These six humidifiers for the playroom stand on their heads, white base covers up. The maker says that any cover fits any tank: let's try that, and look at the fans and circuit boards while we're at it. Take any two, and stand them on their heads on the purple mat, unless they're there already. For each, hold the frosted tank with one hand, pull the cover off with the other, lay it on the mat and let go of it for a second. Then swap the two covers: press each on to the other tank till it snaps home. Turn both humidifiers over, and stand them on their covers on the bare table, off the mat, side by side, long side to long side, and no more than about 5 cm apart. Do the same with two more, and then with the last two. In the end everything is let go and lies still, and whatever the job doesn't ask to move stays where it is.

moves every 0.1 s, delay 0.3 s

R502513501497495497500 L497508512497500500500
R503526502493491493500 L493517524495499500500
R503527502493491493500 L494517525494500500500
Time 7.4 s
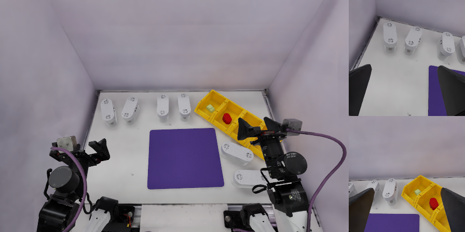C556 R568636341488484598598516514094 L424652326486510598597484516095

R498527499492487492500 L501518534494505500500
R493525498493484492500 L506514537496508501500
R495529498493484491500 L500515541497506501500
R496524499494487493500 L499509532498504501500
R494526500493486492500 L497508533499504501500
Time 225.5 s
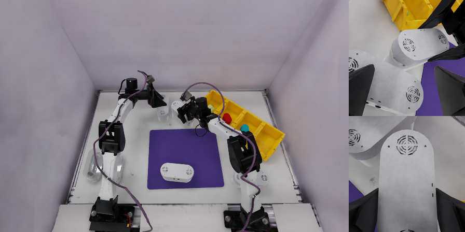C556 R509722406439547564571496570070 L485710417596518519525453415086

R502503494496500500490
R502503494496500500490
R502503494496500500490
R502503494496500500490
R502503494496500500490
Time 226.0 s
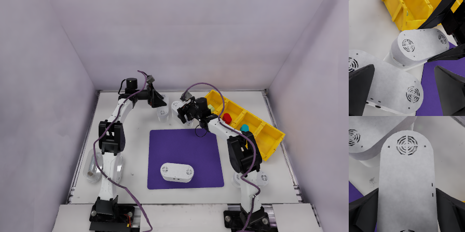C556 R509722406439546564571496570070 L485710417596518519525453415086

R502503495497500500490
R502503495497499499490
R501503495
R501502495
R502502496
R502502496
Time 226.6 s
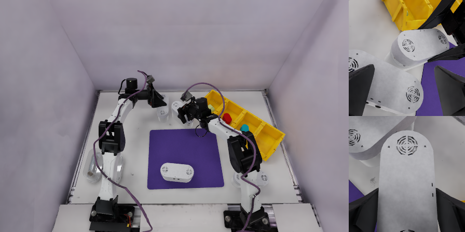C556 R509723406439546564571498570070 L485710417596518519525453415086

R501495497499500499490
R501488499501500500490
R501481499
R501475499503500500490
R501475498503500501490
R501475499504499501490
R499467504507499503490
R499467503506499503490
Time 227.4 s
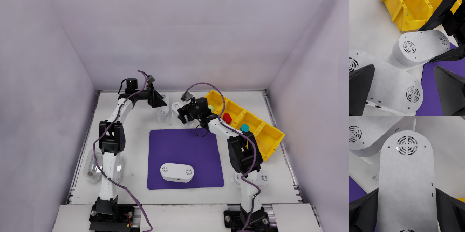C556 R510724404439549562571500570070 L485710417596518519525453415086

R499467503507499503490
R499467504507499503490
R500468505507500502490
R500468506507500502490
R500467507508500502490
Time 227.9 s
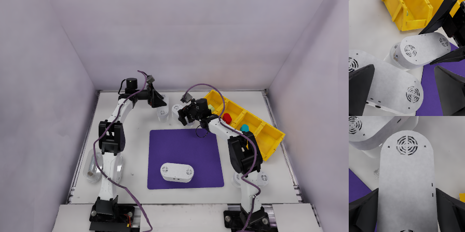C556 R510725403439551560570501571070 L485710417596518519525453415086

R500468507508500502490
R499470509508500502490
R498474510508500503490
R498481509507500502490
R497486509506500502490
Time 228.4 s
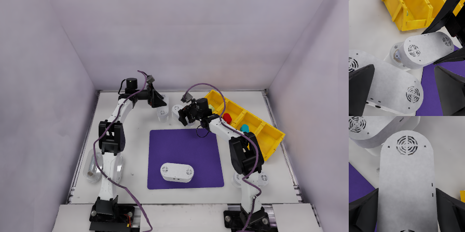C556 R510723402438552559570502571070 L485710417596518519525453415086

R497489508505500501490
R497491507504500501490
R498492506503500501490
R498496504
hold
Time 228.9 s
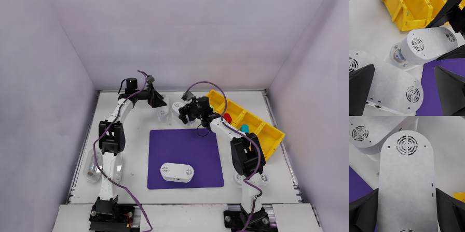C556 R510719403438548562570500571070 L485710417596518519525453415086

R500503500
R500504499
R500504499
R500504499
R500504499
